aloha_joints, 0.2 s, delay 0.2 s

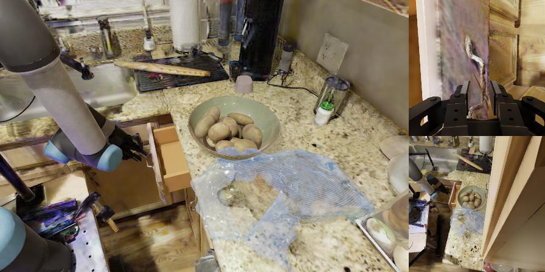R joints -142 -55 138 -190 -119 139, 346 287 -85, 50 -23 -84, -82 20 -54, 22. Camera 259 -353 606, 36 62 -70, 86 -50 0
[-2.480, -0.958, 2.410, -3.315, -2.080, 2.425, 0.26]

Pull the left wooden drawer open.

[-2.573, -1.111, 2.480, -3.262, -1.942, 2.324, 0.25]
